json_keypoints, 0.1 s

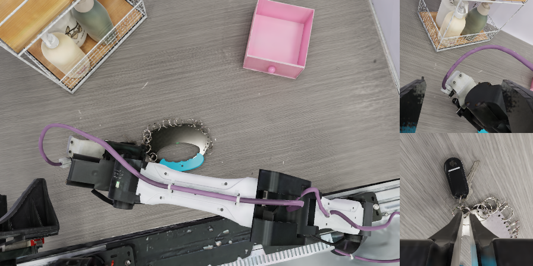R 258 156 42, 49 18 -85, 81 -45 37, 10. L 185 292 309, 99 4 -14, 10 -89 44, 85. Camera 149 21 745, 16 -4 -99, -21 -98 1
{"right": {"points": [199.1, 134.5, 144.5, 245.6, 162.9, 36.5, 270.1, 149.4, 47.7]}, "left": {"points": [66.4, 287.2, 325.9, 190.4, 245.6, 331.5, 179.7, 339.1, 285.9]}}

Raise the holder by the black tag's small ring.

{"right": {"points": [194.5, 132.7, 136.1, 240.7, 159.2, 27.5, 265.1, 146.0, 38.8]}, "left": {"points": [66.4, 287.2, 326.0, 190.3, 245.6, 331.7, 179.7, 339.1, 286.1]}}
